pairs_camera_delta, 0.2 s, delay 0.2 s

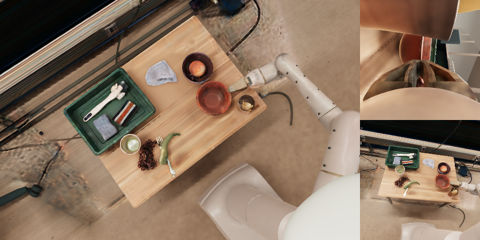R 229 -137 1316, -89 44 14, -18 -3 -98, 5. Camera 1348, 1 -12 -99

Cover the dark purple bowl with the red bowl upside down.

position x=+0 y=+1 z=-26 rotation rx=-0.3 ry=+0.1 rz=+0.0 grip=-5
